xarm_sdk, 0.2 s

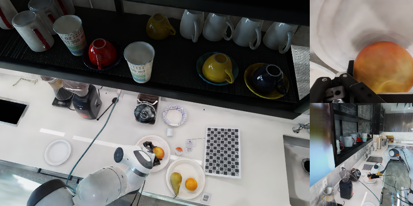R 601 -356 33, 34 -46 -82, 80 59 0, 76. Camera 321 -417 1199, 46 13 -88, 25 -97 -1
arm.set_servo_cartesian([601.1, -355.9, 33.3, 179.9, 34.9, 126.4])
arm.set_gripper_position(726)

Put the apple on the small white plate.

arm.set_servo_cartesian([601.7, -356.9, 33.2, 179.8, 34.4, 126.2])
arm.set_gripper_position(332)
